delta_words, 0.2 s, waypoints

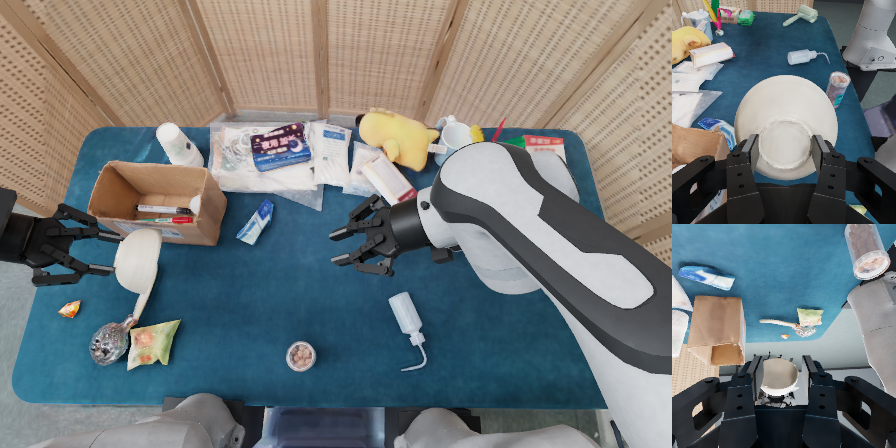R 9 576 180, -81 58 -9, 7 -6 -100, 34. L -391 596 175, 82 57 -3, 0 -5 -100, 45. Camera 861, 0 93 36, 100 0 0

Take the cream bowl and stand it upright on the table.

R left 36 down 9 away 8 ccw 1 tipleft 9 close 1 L right 36 up 7 near 9 tipaway 3 ccw 1 tipright 9 close 40
